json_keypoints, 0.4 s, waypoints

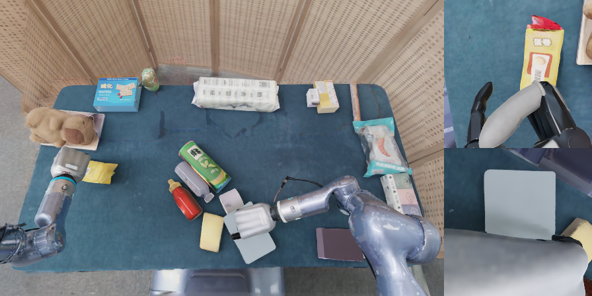R 267 -95 72, -23 -13 -96, -50 86 0, 89, tips -33 81 128, -50 157 131, -43 84 83, -61 79 76, -73 80 61. L 400 451 137, -16 26 -95, 98 -3 -17, 83, tips 20 81 133, 32 153 141, 29 76 82, 46 81 73, 59 83 56. Camera 226 -9 858, 36 1 -93, 3 -100 0
{"right": {"points": [294.0, -79.4, 188.2, 294.1, -142.2, 72.2, 239.1, -47.9, 72.5], "thumb": [-33.2, 81.0, 128.4], "index": [-49.9, 156.7, 131.4], "middle": [-43.1, 84.2, 82.6], "ring": [-60.6, 79.2, 76.5], "little": [-72.6, 80.2, 60.9]}, "left": {"points": [418.5, 419.7, 251.3, 450.5, 449.4, 128.2, 348.9, 452.9, 145.9], "thumb": [19.8, 81.2, 132.6], "index": [31.6, 153.3, 141.4], "middle": [28.6, 75.9, 81.9], "ring": [46.0, 81.4, 72.8], "little": [59.2, 82.8, 56.0]}}

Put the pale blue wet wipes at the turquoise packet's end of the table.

{"right": {"points": [287.0, -86.9, 148.1, 288.7, -153.1, 32.2, 230.6, -51.8, 32.3], "thumb": [-33.1, 81.2, 128.3], "index": [-49.9, 156.6, 131.5]}, "left": {"points": [418.7, 419.8, 251.4, 452.8, 449.1, 127.7, 346.7, 452.9, 146.4], "thumb": [19.6, 81.8, 132.1], "index": [31.7, 152.5, 141.5]}}
